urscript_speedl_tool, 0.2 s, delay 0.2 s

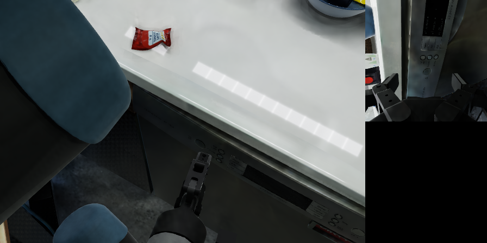R 27 861 265, 26 50 83, -15 87 -47, 85. Camera 811, 0 92 39, 100 0 0

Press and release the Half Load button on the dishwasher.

speedl(in_tool([0.000, 0.000, 0.000, 0.00, 0.00, 0.00]), a=5)
rq_move(0)
